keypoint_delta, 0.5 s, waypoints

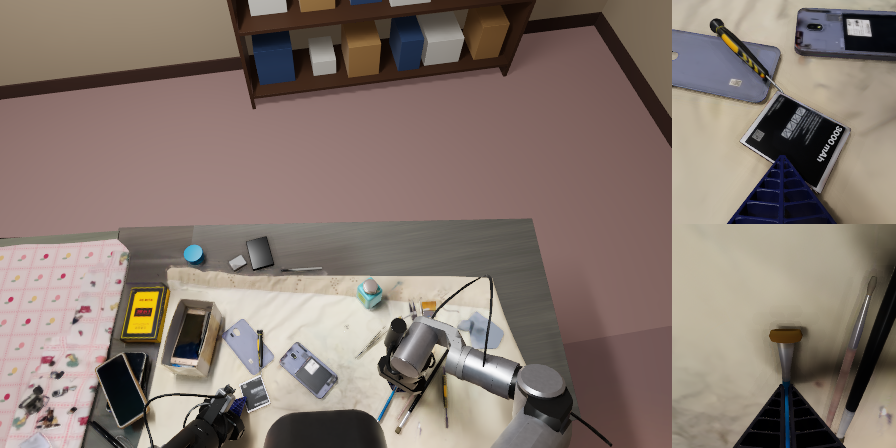R 139 1303 227, -6 100 -8, 86 1 -51, 5. L -256 1305 201, 43 64 64, 83 0 -56, 0. Camera 1320, -1 88 48, 100 1 0

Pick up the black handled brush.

R500503500484501509516501490 L500500500500500500500500500
